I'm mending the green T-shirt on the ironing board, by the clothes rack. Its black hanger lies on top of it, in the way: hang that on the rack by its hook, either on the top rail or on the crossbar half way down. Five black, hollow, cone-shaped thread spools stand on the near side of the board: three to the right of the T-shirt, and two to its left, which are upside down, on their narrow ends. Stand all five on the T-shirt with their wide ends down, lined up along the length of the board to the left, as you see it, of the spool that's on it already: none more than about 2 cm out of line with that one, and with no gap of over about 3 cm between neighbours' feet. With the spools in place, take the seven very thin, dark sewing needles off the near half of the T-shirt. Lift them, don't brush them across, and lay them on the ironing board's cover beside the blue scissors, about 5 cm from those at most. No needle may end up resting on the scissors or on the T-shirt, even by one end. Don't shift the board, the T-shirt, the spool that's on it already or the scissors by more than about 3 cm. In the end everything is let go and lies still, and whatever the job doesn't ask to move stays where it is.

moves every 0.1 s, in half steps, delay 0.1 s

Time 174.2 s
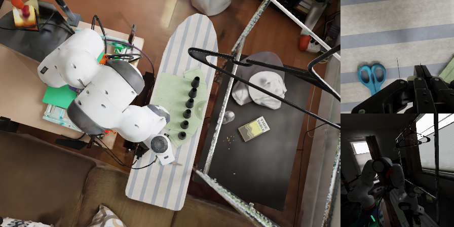C581 R495812249501600499534500594001e462648281

R502530480502478503499
R501538492502482503499
R501538494502486503499
R502530496501490502499
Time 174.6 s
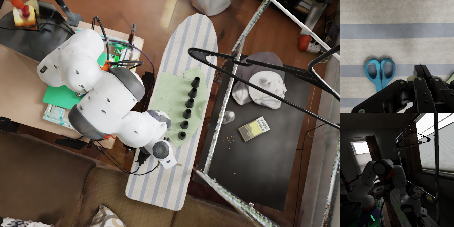C581 R495817247500600500528500596001e463651278

R503520495500490500499
R503516495500492500499
R503512495500492500499
R503508495497492500499
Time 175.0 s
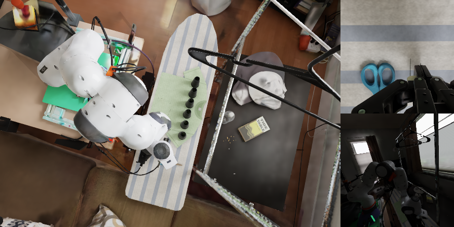C581 R495822247500600501527499596001e464655276

R503508495497492500499
R502508496497492500499
R502504496498492501499
R502498496498492501499
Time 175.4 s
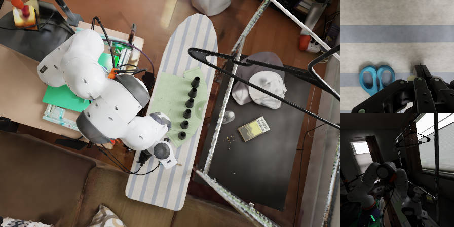C581 R495824247500600501527499596001e465657276

R501494494497492500499
R501492494497492500499
R501492494497492500499
R501492494498492501499
